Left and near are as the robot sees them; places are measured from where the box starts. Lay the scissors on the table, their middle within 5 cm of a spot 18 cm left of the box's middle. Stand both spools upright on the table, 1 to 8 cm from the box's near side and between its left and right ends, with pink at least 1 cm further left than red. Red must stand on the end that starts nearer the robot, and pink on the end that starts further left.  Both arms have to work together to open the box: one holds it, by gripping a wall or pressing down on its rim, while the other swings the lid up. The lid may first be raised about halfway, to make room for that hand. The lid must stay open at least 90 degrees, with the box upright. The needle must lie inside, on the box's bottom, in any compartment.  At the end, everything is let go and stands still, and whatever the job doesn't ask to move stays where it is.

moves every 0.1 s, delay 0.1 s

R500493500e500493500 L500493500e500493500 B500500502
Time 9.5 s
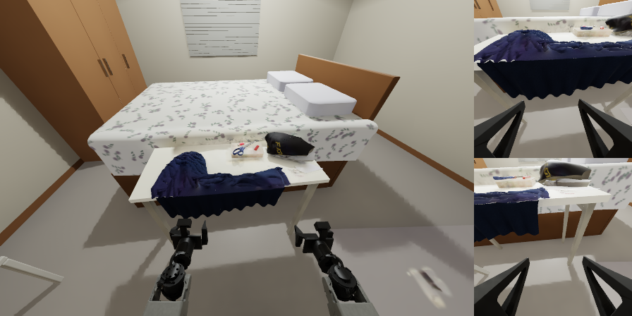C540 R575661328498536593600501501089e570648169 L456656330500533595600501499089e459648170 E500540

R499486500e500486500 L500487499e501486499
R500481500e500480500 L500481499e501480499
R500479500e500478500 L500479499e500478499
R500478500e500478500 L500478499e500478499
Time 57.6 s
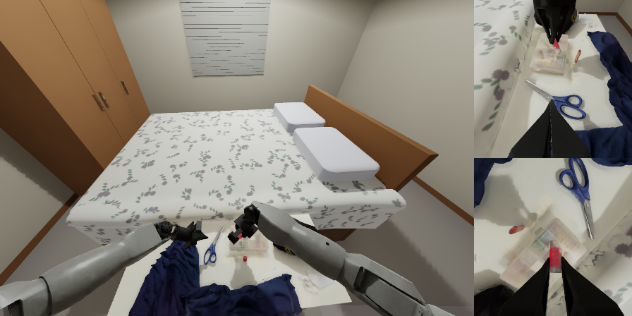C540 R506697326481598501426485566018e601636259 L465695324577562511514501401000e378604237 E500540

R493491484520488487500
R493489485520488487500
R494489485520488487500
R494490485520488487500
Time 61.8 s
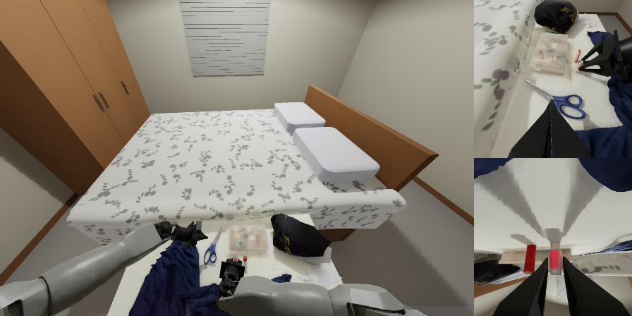C540 R499712305512573567402500519034e595643249 L465695324577562511514501401000e378604237 E500540

R501494504
R501494505
R500493505
R499494504
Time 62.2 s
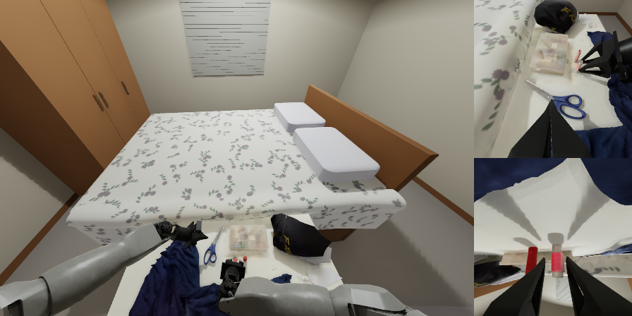C540 R500712305512573567402499518035e596643249 L465695324577562511514501401000e378604237 E500540

R500495502
R500497501
R500489499
R500481498
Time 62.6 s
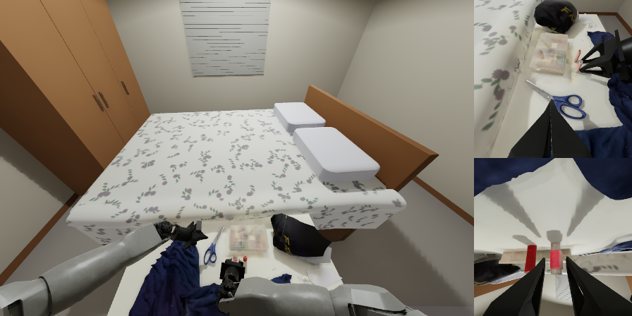C540 R500709304512573567402500518035e597643249 L465695324577562511514501401000e378604237 E500540

R499470496
R500464497e507499497
R518473502492497501500e526492496
R537487504483494502500
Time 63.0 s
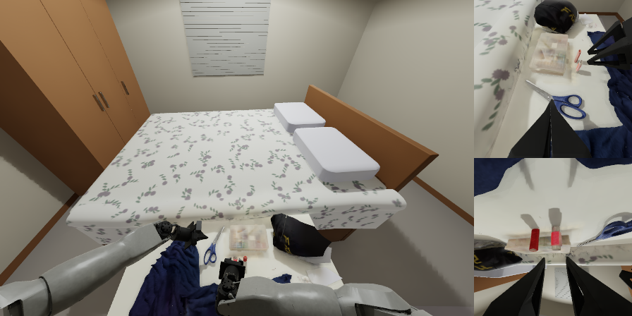C540 R501697303507578562401498514035e605639249 L465695324577562512514501401000e378604237 E500540

R557500505479493501500 L507502500
R566503512479493500500 L514506500
R559505514480493501505 L524511499
R553508515482493501505 L528514498
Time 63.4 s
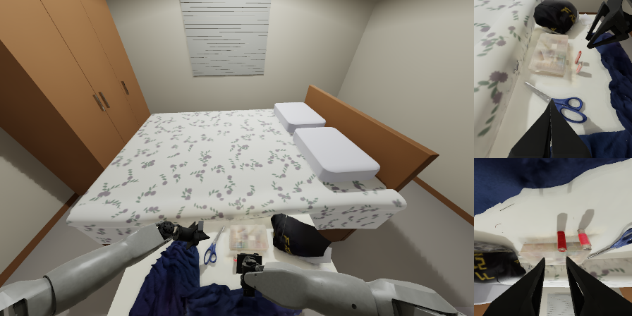C540 R522701306500593536400499503038e620633250 L471697324578562511514501401000e381607238 E500540

R534523512491497500500 L529514499
R514534510 L529514498
R499532502 L525512499
R494523499 L521510499
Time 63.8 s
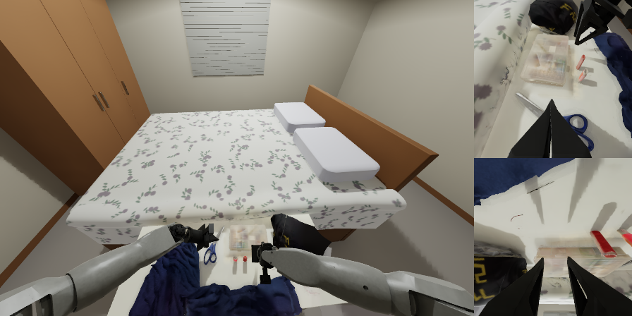C540 R530711310501595531400500501039e625629251 L480702324578562511514501401000e385611240 E500540

R496511505 L514508499
R499505508 L509506500
R499501504 L504503500
R499499503
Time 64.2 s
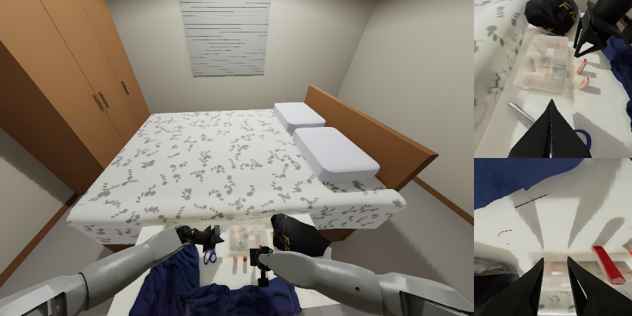C540 R529715310501595531400500501039e623631250 L485704324578562511514501401000e388614242 E500540

R499498502
R499498502
R499498502
R499498502
R499498502
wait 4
R499499505
R497499510
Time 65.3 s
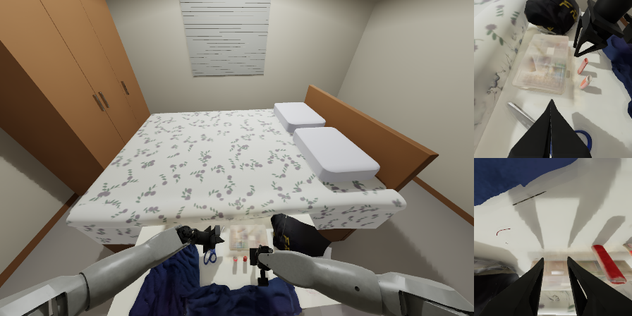C540 R528715311500595531400500501039e622631251 L485705324578562511514501401000e388614242 E500540

R497498512500500500495
R498498511499500500495
R499499505499500500495
R500500501500500500495
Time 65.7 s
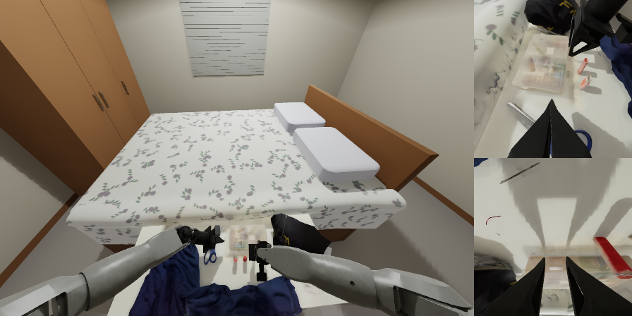C540 R528714315501595531400500501034e621631253 L485705324578562511514501401000e388614242 E500540

R500499499500500500495
R500499499500500500495
R500500499500500500495
R500500498500499500495
